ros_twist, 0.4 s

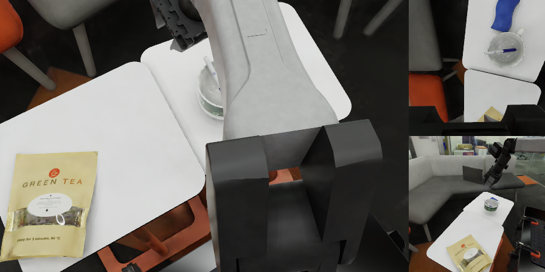R 473 -141 291, 39 -8 -92, -92 -2 -38, 35. Camera 150 -1 750, 31 -20 -93, -53 -85 1

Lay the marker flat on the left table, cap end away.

twist: {linear: {x: 0.012, y: -0.156, z: -0.150}, angular: {x: 0.47, y: 0.32, z: -1.15}}
gripper: {position: 0.035}
